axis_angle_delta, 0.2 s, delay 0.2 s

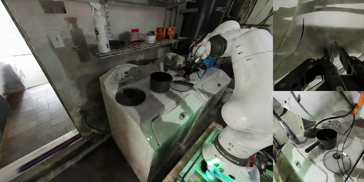R 534 -499 21, 28 26 -92, -62 78 4, 27. Camera 78 476 493, 65 -49 -58, -59 -81 1

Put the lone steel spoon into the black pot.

position: 0.0 0.0 -0.4; rotation: -0.57 0.50 -0.65 0.3; gripper: 2.5
